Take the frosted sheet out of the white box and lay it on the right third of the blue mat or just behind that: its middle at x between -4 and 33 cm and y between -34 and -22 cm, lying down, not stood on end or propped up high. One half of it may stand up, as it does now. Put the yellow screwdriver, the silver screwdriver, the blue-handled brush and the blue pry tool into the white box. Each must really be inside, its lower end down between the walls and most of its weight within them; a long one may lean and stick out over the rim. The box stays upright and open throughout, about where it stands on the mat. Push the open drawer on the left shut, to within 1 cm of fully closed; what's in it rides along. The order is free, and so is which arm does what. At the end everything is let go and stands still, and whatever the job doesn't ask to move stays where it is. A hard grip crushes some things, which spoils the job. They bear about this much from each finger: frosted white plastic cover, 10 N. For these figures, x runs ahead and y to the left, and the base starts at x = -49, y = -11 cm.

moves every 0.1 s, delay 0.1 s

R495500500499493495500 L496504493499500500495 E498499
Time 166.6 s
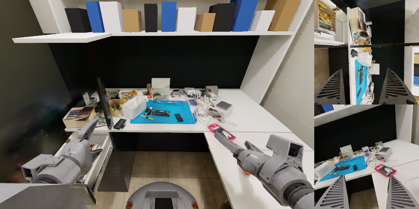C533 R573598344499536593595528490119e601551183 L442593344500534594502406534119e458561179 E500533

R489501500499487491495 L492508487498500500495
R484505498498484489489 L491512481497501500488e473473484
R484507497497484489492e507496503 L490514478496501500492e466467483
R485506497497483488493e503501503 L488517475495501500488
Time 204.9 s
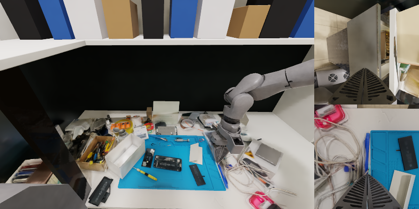C533 R575646342499600493400500504000e619517299 L396659280505571570505430571000e433545170 E500533

R503500481
R503500481
R502500482
R502500482
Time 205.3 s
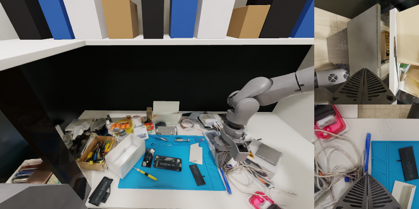C533 R575647334500600493400500503000e623516294 L396659280505571570505430571000e433545170 E500533

R502494488
R502489494
R501482484500500500528
R499478468499500500528
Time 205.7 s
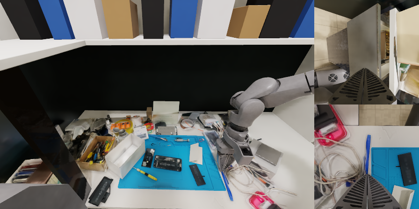C533 R576644330500600493400500503004e625516289 L396659280505571570505430571000e433545170 E500533

R496475462497503501520
R495474464495506501500
R496474465497505501500
R496475466
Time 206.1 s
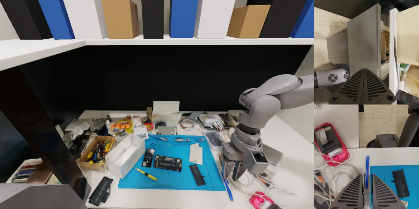C533 R575635314500599488400501507027e630514279 L396659280505571570505430571000e433545170 E500533

R494483481e506497480
R494492498e501492497
R499496506
hold
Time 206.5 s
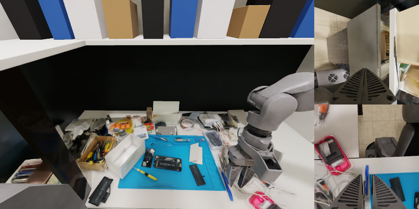C533 R574630307499599488400500508027e632514271 L396659280505571570505430571000e433545170 E500533

hold
hold
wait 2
R500512498
R500524495
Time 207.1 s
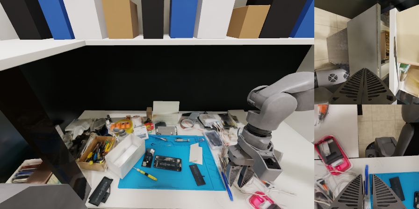C533 R573630308499599488400500508027e632514272 L396659280505571570505430571000e433545170 E500533

R502530492499501498500
R502531492e498506509
R503525493
R502519494
